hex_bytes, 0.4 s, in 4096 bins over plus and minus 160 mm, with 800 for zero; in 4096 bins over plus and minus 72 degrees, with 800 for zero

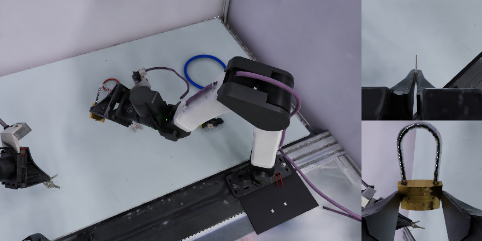R -242 559 370, -86 19 47, 34 91 24, 57. L -385 610 189, 43 79 43, 90 -38 -20, 1. Camera 700, -1 86 51, 100 1 0

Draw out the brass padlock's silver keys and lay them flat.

6B37D092F799745660D076F769385476C8DD75BFFF
